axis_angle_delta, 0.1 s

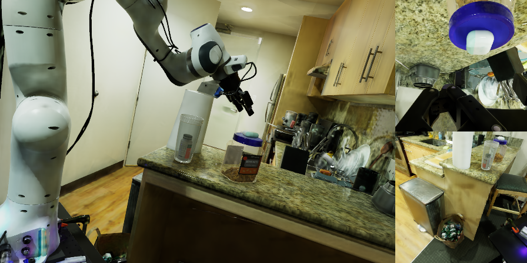R 644 -102 267, 70 -27 -67, 37 93 1, 66. Camera -200 -668 344, 72 67 -19, 69 -69 22

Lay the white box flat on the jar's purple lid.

position: -0.5 0.1 0.0; rotation: -0.20 0.95 -0.23 0.3; gripper: 6.6
